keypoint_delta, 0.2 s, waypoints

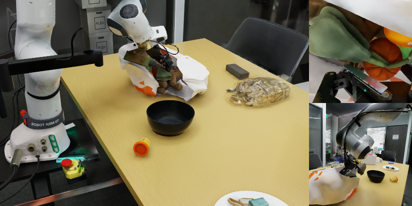R 32 612 1414, 36 83 42, -76 1 65, 88. Camera 695, 0 49 87, 100 0 0

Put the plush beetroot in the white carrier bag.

R487469484500501499500501500
